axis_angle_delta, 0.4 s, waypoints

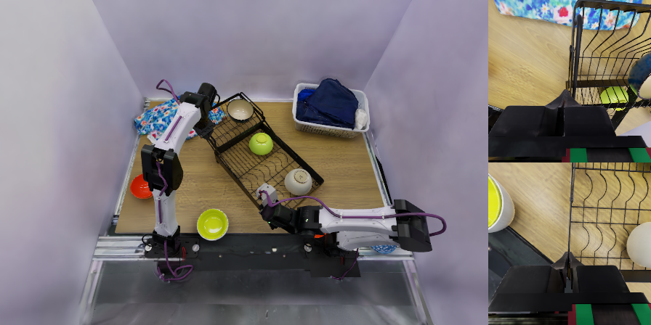R 113 -55 68, 54 45 -71, 66 -75 3, 4. L 420 190 146, 30 17 -94, 65 -76 7, 0. Camera -162 36 949, 49 -1 -87, 0 -100 1

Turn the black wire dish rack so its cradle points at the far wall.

right position: 1.6 5.7 0.0; rotation: 0.16 0.13 -0.98 15.3; gripper: 0.1
left position: 8.2 -4.1 1.2; rotation: 0.08 -0.57 -0.82 19.4
